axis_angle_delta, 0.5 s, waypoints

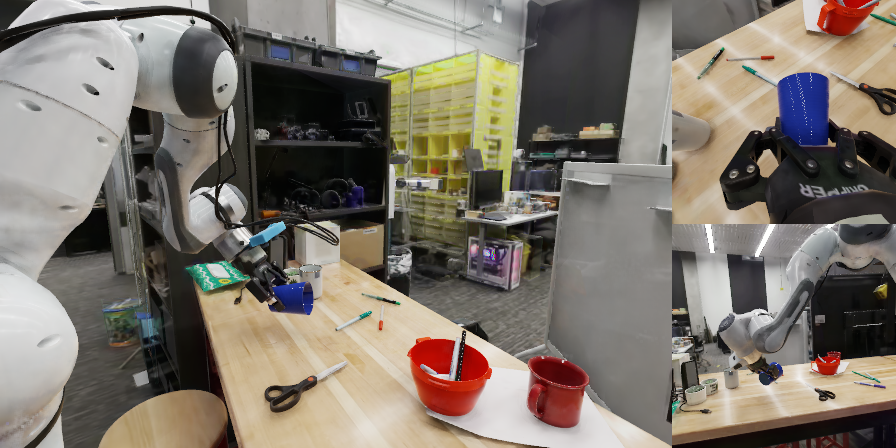R 564 138 87, 25 -60 -76, -94 -35 -3, 70. Camera -54 -407 446, 82 53 -20, 54 -84 -1

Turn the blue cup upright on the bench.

position: -0.1 0.9 -0.3; rotation: -0.69 0.71 -0.18 2.2; gripper: 3.1
